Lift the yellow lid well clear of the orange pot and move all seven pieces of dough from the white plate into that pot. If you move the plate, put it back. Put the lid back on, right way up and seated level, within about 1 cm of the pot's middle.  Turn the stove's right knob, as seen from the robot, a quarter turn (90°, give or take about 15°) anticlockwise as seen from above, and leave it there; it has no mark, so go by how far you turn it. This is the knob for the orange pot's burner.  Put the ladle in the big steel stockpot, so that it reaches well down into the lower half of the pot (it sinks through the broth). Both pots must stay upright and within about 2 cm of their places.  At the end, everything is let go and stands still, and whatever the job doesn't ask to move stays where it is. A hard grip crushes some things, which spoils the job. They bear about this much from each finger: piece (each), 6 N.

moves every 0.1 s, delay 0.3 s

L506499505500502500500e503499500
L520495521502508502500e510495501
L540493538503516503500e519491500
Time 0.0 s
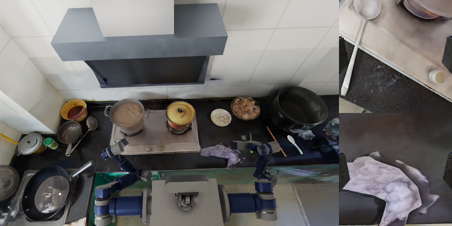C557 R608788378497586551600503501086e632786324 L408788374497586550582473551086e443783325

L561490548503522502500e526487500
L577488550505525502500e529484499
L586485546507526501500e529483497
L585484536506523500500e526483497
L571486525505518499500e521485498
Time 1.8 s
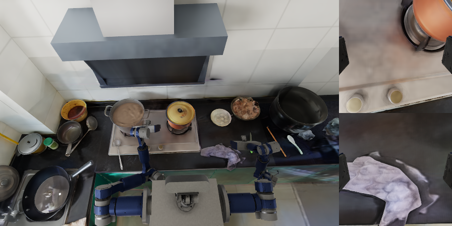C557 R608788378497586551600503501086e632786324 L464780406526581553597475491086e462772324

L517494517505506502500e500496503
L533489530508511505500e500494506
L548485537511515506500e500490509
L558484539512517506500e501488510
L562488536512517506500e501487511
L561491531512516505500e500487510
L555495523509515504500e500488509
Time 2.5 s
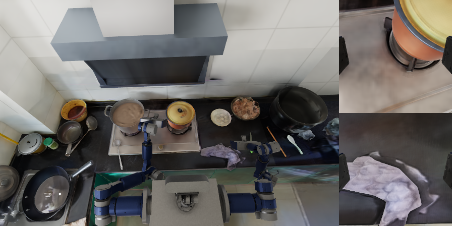C557 R608788378497586551600503501086e632786324 L480775420529576558595485471086e462769326

L542497515507511503500e501489508
L525500508504506502500e500494504
L509500503e500497502
L502499501
hold
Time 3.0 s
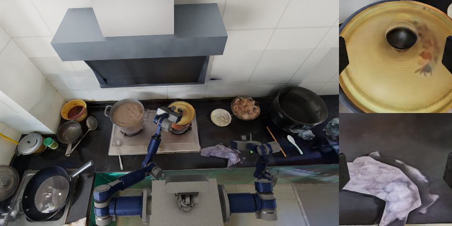C557 R608788378497586551600503501086e632786324 L507772434539568562585499447086e462764331

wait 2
R498500503501502502500e498501500
R494500513502507507500e491505499
R489500524504513514500e482509499
R487501534505519520500e475513497
R487504541505524524500e468514496
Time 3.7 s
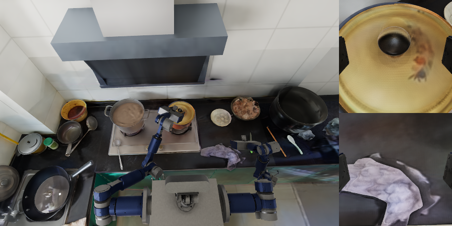C557 R607788379496585552600506498086e631787323 L509772434540568561584500446086e462763331

R489509545504528526500e462515494
R493514545503531526500e458514493
R497520543502532526500e455512491
R498527538501531524500e454510489
R499531532500530521500e456507488
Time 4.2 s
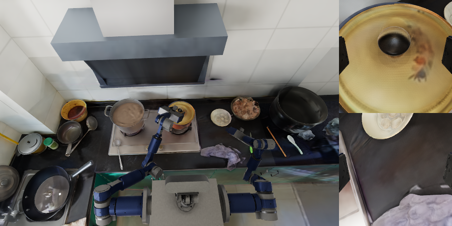C557 R601791401488577563578546459086e615793321 L509772434540568561584500446086e462763331

R499532525500527518500e459504489
R498532518499523515500e464501489
R496528513499518512500e470499492
R496521508500513508500e478499493
R497513504500508504500e487499496
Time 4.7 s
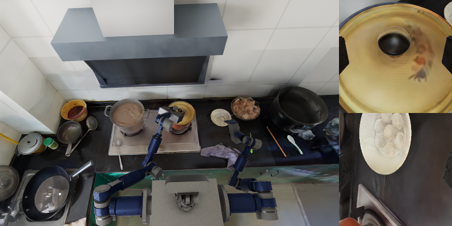C557 R600806419495573569521568430086e594797315 L509772434540568561584500446086e462763331

R499504501e495499500
R500500500
hold
hold
hold
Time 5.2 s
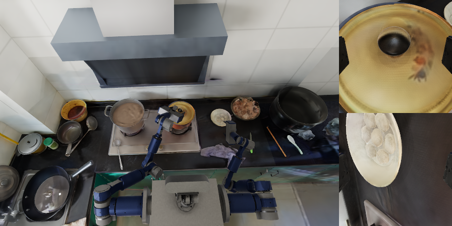C557 R599814422500573568502568427086e585797312 L509772434540568561584500446086e462763331

R499505504499500500477 L501503502500500500494
R499510507500500500477 L503505505500500500494
R500509506500500500492 L502504505
R500509506500500500464 L502503504500500500493
R500510508500500500465 L502504504500500500493
R500511508500500500487 L503504504
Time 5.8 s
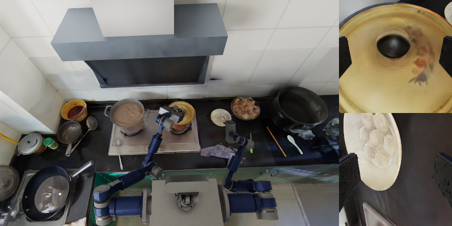C557 R599816424500573568502568427065e585797312 L510773436540568562584501445081e462763331

R499509507 L502504503
R499509507500500500490 L503506505500500500492
R500510508500500500491 L505508508500500500493
R501506505 L503505506
R501506506 L503505506500500499493
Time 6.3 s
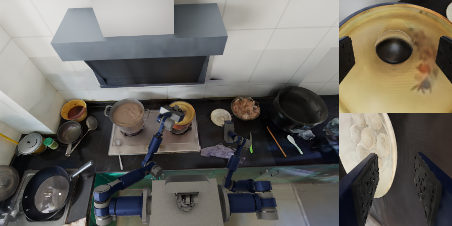C557 R598822427499573568502568427028e585797312 L511776438540568562584501445072e462762332

R500509509 L504507507500499499493
R500510508 L504507507500499500492
R500508508 L504506507500500500494
R500504504500500500478 L502503504500500500460
R500501501500500500478 L500501501500500500460
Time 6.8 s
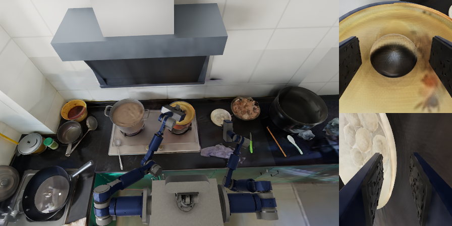C557 R598827431499573568502568427023e585797313 L514779441540568562584500445059e461761333

L500500500500500500460
L500500500500500500460
L500500500500500500460
R500495500 L501497501
R499491500 L501493502
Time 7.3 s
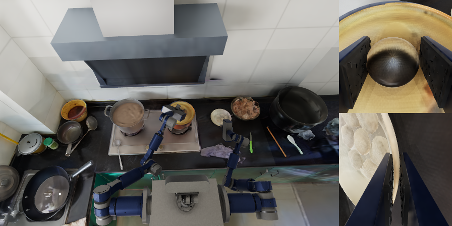C557 R598828433499573568501568427005e586796314 L514781443540568562584500445042e461760334

R498488499 L500489501
R498486500 L500487500
R498486500 L501486501
R498485500 L501486501
R498490501 L501490500
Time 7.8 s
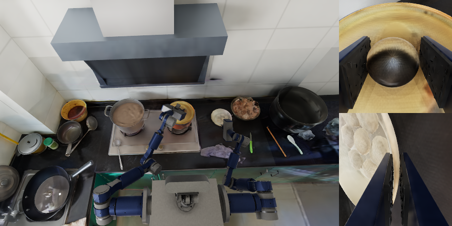C557 R598825432500574567502567426005e585796315 L514779443540569561584500445042e461758335

R499490501 L501491500
R499487500 L500489500
R498485500 L500486500
R498486500 L500486500
R499490501 L501490501
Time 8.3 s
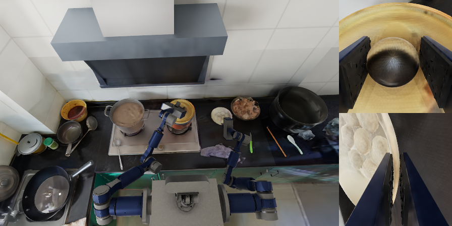C557 R597819432500574567502567426005e584794318 L514773443539569561584500445042e461755336

R500491501 L501492501
R500490500 L500491500
R499493501 L500494500
R500498501
hold
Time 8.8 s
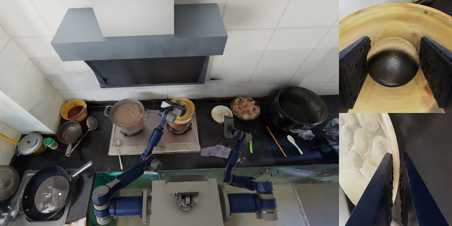C557 R597813431500574567502567426005e584793320 L514768444539569561584501446042e461752338

hold
L493495501500499500490e499499501
L471485505500496501490e494498504
L444474507500491501490e488498508
L424465506501488501490e484498510
L414462500501487501490e482497512
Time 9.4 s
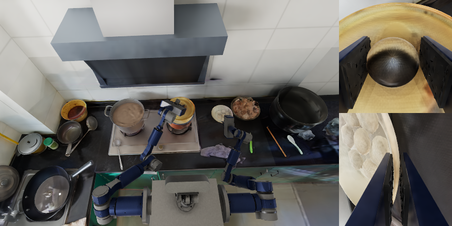C557 R597812432500574567502567426005e584792321 L512765443539569561584500446042e460751339

L413464492500487500490e481496512
L422468487500488499490e482495511
L439477486500490499490e486496508
L463486490500494499490e491497505
L487495496e496499502
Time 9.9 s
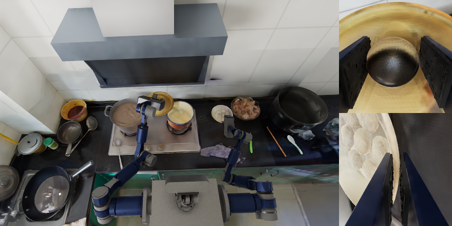C557 R597812432500574567502567426005e584792321 L470747442524569569594501467042e452750343

L498499499
hold
hold
hold
R492491502501499501497e502498504
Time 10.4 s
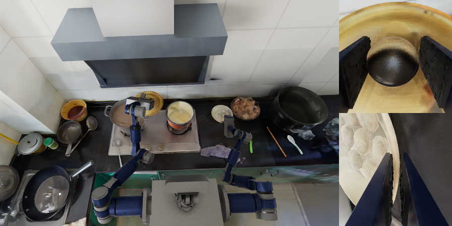C557 R597812432500574567502567426005e584792321 L456741438518569570597500475042e448749345

R474470507502497502497e506493512
R456450509503496502497e511486522
R449440504503496501497e514482526
R454444497502496499497e515480527
R465457493502498498497e513482522
R480474494e509488513
R493491497e504496505
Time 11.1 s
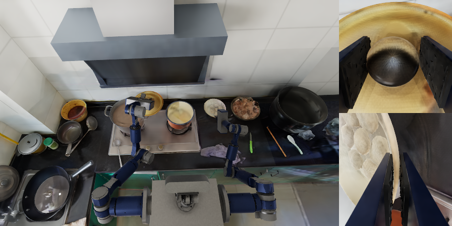C557 R577790433493571570503570429005e588787329 L456741438518569570597500475042e448749345

hold
hold
hold
hold
R488495502501496500497e502496504
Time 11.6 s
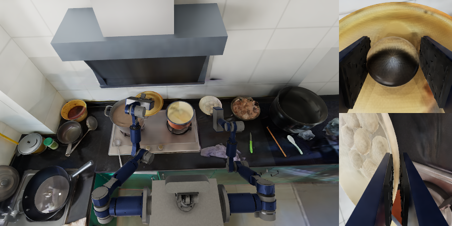C557 R569781431494570571505571430005e591781336 L456741438518569570597500475042e448749345

R458483506502487499497e506485515
R429473506502477497497e509470526
R420472499500473495497e512460531
R431481492498476493497e513457529
R452490490498482492497e512462522
R475494492499489495497e508475513
R493498497499496498497e504490505
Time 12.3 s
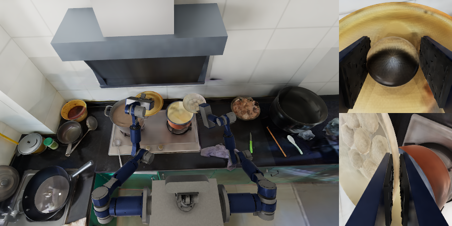C557 R540771431474571566532570436005e595770345 L456741438518569570597500475042e448749345

hold
hold
hold
hold
R499500501501498498497
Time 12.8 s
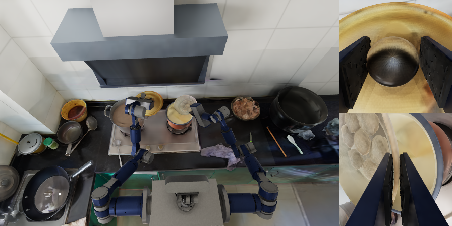C557 R530770428469574560545567440005e598760351 L456741438518569570597500475042e448749345

R498501502502496497497
R496501504503493494497
R496502505504490491497
R495502505505488490497
R495502505505488490497
R496502506505488490497
R497503506505488489497
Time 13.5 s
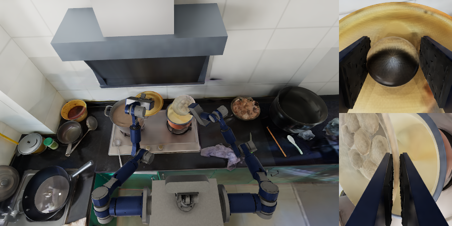C557 R529771429470574560559564451005e599758352 L456741438518569570597500475042e448749345

R500503507504488490497
R502503508504488490497
R504503508504488489497
R505503508503488489497
R505504509503488490497
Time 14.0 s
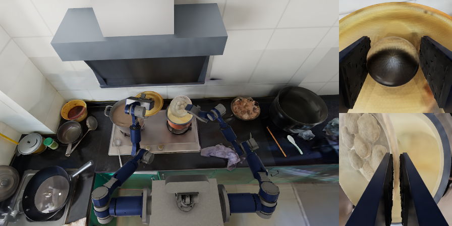C557 R527772432469574560580554474005e601754354 L456741438518569570597500475042e448749345

R505505509504488490497
R505508508503489490497
R503510508501490491497
R502508506500492494497
R501508505501493494497
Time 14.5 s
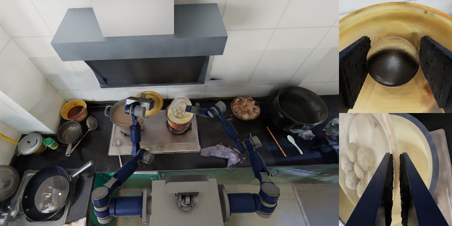C557 R530775437470576558593537499005e603750355 L456741438518569570597500475042e448749345

R501511506501492493497
R501511506500492493497
R500510507502490492497
R499510509503488491497
R500506505501493495497
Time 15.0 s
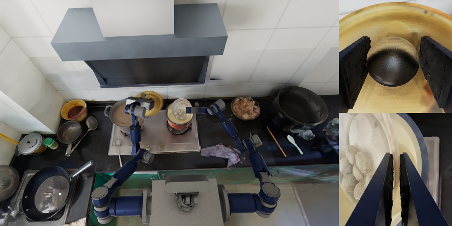C557 R532781441472579555596523515005e603748356 L456741438518569570597500475042e448749345

R499501505502493495497
R498501508505488492497
R497498508506487492497
R497495508506488492497
R497494507507488492497
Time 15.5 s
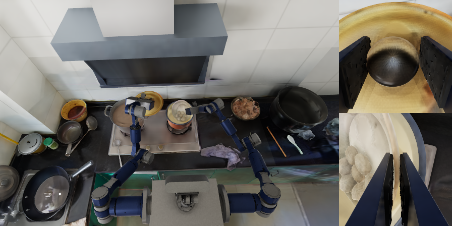C557 R532785444473580554593509535005e601745357 L456741438518569570597500475042e448749345

R496493507508488493497
R496493506509488493497
R496493505510489493497
R496493504510489494497
R496492504510489494497
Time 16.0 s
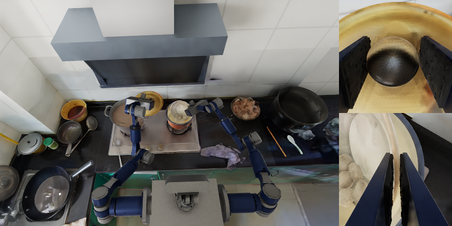C557 R529782448470576558582489557005e602743357 L456741438518569570597500475042e448749345

R496491503511490493497
R495490502512490493497
R495490501511491493497
R495490501511492493497
R496493500508494495497
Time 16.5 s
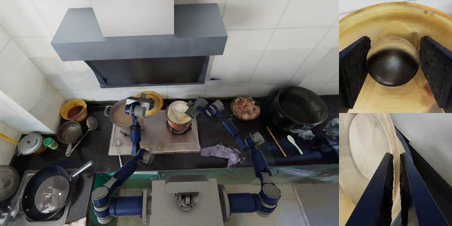C557 R526777450466567566565467568005e606744357 L456741438518569570597500475042e448749345

R499495500505496497497
R501496500501499500497
R502497499498503503497
R503494498495507506497
R504490496493509509497
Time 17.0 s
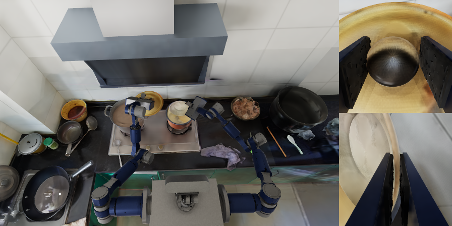C557 R525773450463560571554451569005e609745356 L456741438518569570597500475042e448749345

R504488496493510510497
R504489496493510510497
R504489495492510510497
R505488495492511510497
R505488495492511511497
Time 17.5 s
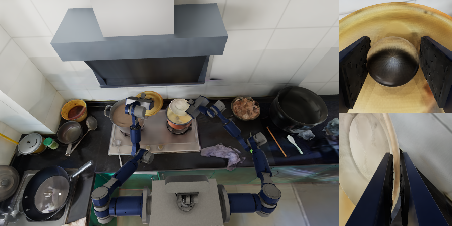C557 R527769449465563570570468564005e609744357 L456741438518569570597500475042e448749345

R505488495492510511497
R505489496492511510497
R504488496493511510497
R503488495493510510497
R504490495493509509497
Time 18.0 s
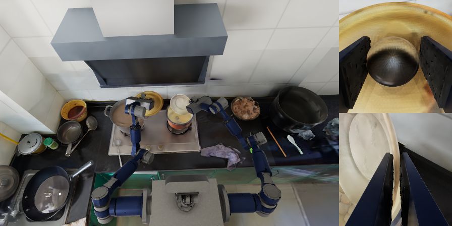C557 R530763446467567567586492551005e607741357 L456741438518569570597500475042e448749345

R503492497495507507497
R502495498497504504497
R501498499498502502497
hold
hold
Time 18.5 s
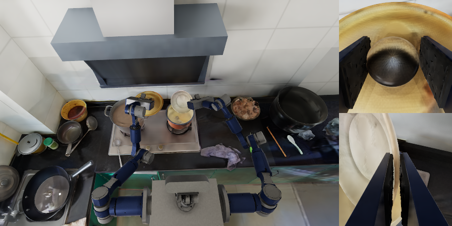C557 R532757444467569564593511535005e605739358 L456741438518569570597500475042e448749345

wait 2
R499502499499502503497e499505499
R500505496497507510497e497520497
R506511494494514518497e495537492
R517518495491522525497e494550486
R534525496490528529497e493558479
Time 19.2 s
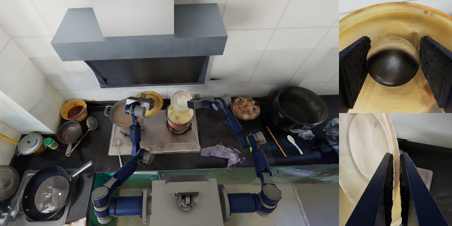C557 R531757444466569564593517531005e605742357 L456741438518569570597500475042e448749345

R552532496489533529497e494560472
R566538494488536527497e494554469
R571540491490535523497e495546469
R561536488492529517497e496535473
R539525490494517509497e498520483
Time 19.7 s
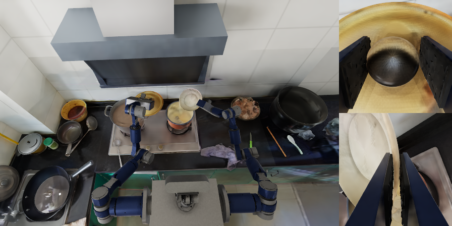C557 R549768442467564569575562478005e602767348 L456741438518569570597500475042e448749345

R513509496498506503497e499507494
R502501499
hold
hold
hold
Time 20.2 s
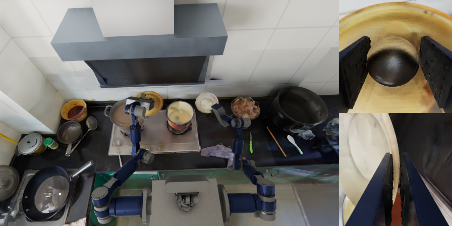C557 R571780439480566572548571448005e601782337 L456741438518569570597500475042e448749345

hold
R507511500499504502497e500505495
R524538499495514508497e500518482
R544568494492524512497e499529467
R555583485492529512497e498534457
R553578478493526510497e499529458
R536553480495517506497e499518471
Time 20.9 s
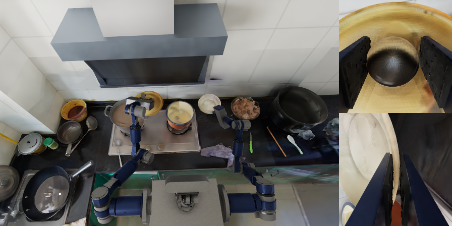C557 R578790439485568572533572439005e601786333 L456741438518569570597500475042e448749345

R514520492498507502497e499506489
R502503499
hold
hold
hold
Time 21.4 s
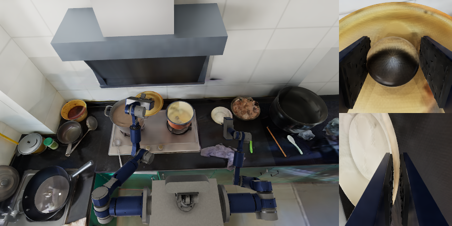C557 R597818432500574567501567426005e601796317 L456741438518569570597500475042e449749345

L507504503500501501490e502501499
L527515510500504501490e507504496
L552528515500509501490e513508491
L572539515500512501490e517509488
L584547510500513501490e519510486
L587550502499513500490e520509485
L580545495499512498490e518507486
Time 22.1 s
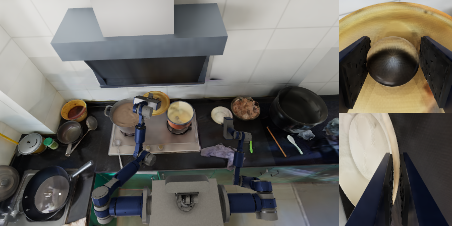C557 R597818432500574568501568426005e601796317 L471749444524568569594502466042e452751343

L564536492500510498490e514506488
L539522493500506499490e509503493
L514508496e503501497
L502501500
hold
